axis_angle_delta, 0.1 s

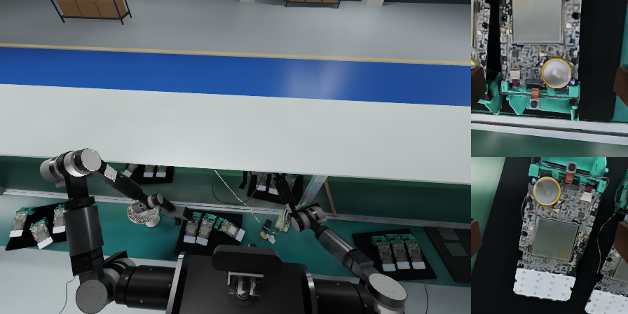R 682 -103 116, 41 -6 -91, 7 -99 9, 74. L 347 313 99, 7 -25 -97, 14 96 -24, 74. Camera -65 22 1195, 63 4 -78, 7 -100 1

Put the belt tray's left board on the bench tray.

right position: 0.9 -0.6 -1.9; rotation: 0.04 -0.04 -1.00 8.5
left position: 0.0 0.0 0.0; rotation: -0.28 -0.68 0.68 0.1
